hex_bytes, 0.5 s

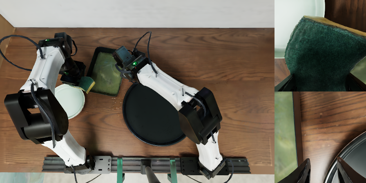R -23 691 344, -5 91 41, 96 15 -22, 31. L -270 674 299, 0 100 -4, 22 4 97, 53. Camera 789, 0 94 34, 100 0 0

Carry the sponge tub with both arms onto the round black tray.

7F88047F7800800800AA85F6B4881F7AB849E528F5
